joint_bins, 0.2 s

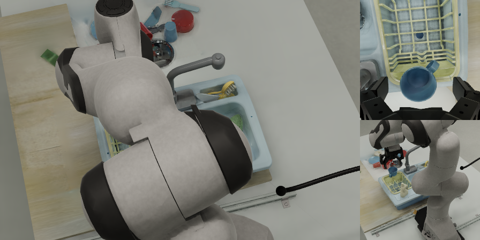R joints -30 -16 38 -150 15 135 138, 411 55 193, -2 0 -100, 11 99 0, 80. Camera -243 109 1294, 45 -12 -88, -26 -96 0

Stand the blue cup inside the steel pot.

126 133 129 130 124 130 132 239
